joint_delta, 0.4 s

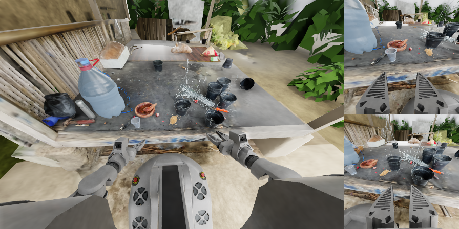R joints -118 -3 22 -156 10 -33 20, 324 -272 172, 81 15 -57, 18 -98 0, 60. L joints 110 4 -4 -148 -1 36 -7, 339 215 101, 78 -11 -62, -13 -99 0, 102. Base. Head -5 50. Camera 46 19 699, 64 -7 -76, -7 -100 3

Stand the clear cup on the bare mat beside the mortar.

L500500500500500500500499 B518507501 E500500
